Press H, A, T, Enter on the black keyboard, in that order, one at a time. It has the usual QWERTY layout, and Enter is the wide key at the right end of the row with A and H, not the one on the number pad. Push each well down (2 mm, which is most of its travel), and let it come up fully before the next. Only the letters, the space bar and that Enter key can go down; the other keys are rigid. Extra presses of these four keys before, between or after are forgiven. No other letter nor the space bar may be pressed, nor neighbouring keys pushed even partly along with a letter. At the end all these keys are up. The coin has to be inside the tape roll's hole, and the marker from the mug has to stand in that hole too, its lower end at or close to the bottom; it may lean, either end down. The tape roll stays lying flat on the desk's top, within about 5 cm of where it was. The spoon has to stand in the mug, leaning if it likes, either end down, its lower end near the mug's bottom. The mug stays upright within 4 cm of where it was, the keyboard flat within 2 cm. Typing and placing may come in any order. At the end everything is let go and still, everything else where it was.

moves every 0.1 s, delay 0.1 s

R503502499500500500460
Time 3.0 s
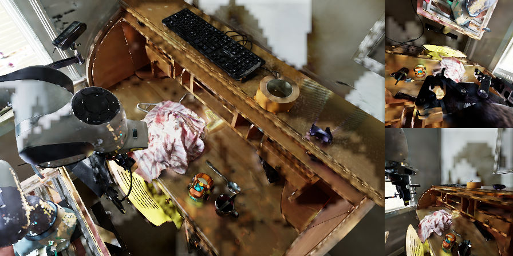C556 R442655329479596521423471556088e345583271

R507504497500500500460
R516510493499500499460
R525515489498500498469
R534520485498499497479
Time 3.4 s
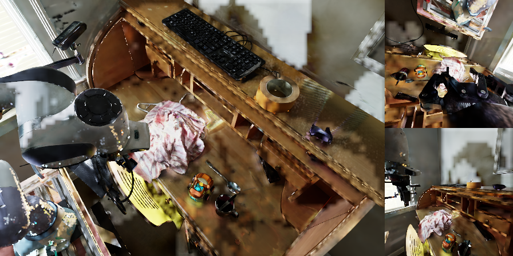C556 R443656328479596521423471557062e346582271

R540523482497498497489
R537520483497498498500
R539520483497498498500
R542520482497498498500
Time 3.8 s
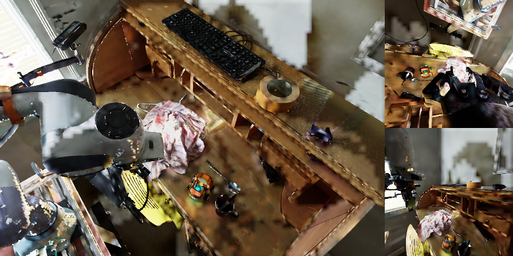C556 R452663325482596519422474557045e352580274

R544521481496498497500
R535516485497498498500
R536516485496498498500
R538517484496498498500
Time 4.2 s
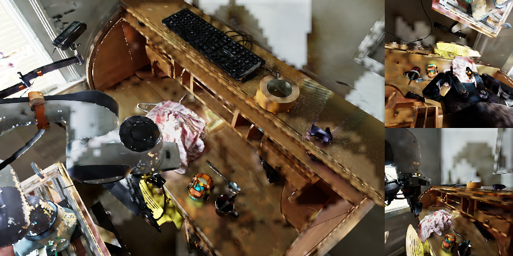C556 R462669320484597517422477558045e360577279

R543520482496498497500
R535516485497498498500
R536517485497498498500
R539517486497498498500
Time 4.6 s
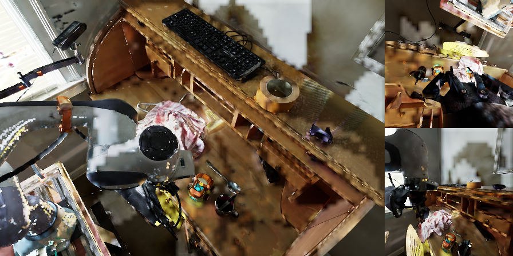C556 R472675316486598514421480558045e368576284

R543520485497498497500
R535515489498498498500
R536517489
R539518488499499498500
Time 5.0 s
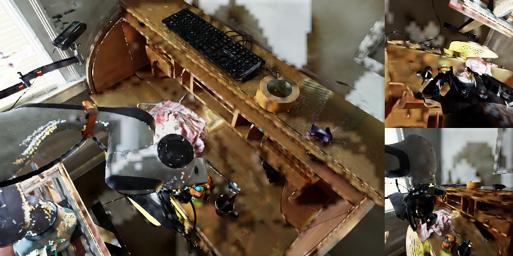C556 R481681312488599511420484558045e377575290

R544520486498499497500
R536516488498499498500
R537518488498498498500
R540519487498498498500
